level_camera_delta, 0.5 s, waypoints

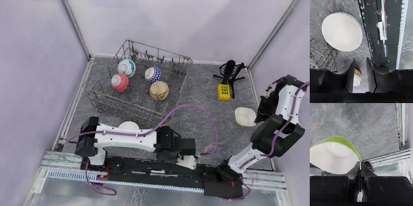R 512 778 367, 1 100 2, 87 0 -50, 3. L 51 789 203, 17 98 6, -33 12 -94, 24. Camera 940, 1 86 51, 100 -1 0

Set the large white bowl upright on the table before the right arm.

R507508501498509502497 L503537497506508517499
